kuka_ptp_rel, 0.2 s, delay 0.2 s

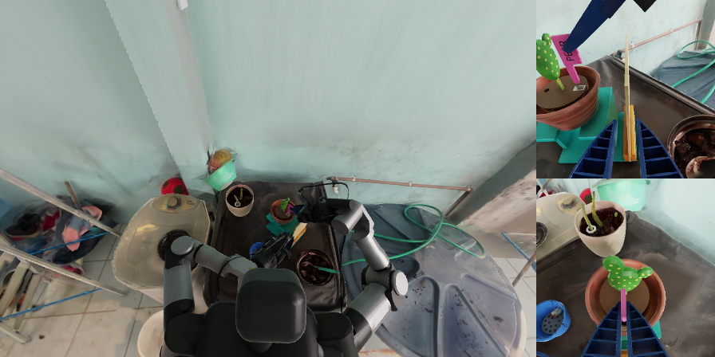R joints -56 -64 9 -107 -87 77 -93, 489 -130 252, 52 60 -61, 75 -66 -1, 5. L joints -81 41 -71 -138 9 79 14, 382 -115 189, 74 -61 -30, -65 -75 -8, 21. Camera -51 -15 1063, 67 0 -75, 2 -100 1

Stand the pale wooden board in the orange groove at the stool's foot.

R: PTP_REL {A1 0.71, A2 0.13, A3 0.04, A4 -0.21, A5 0.28, A6 -0.47, A7 -0.31}
R: GRIP(0.0)
L: GRIP(21.8)
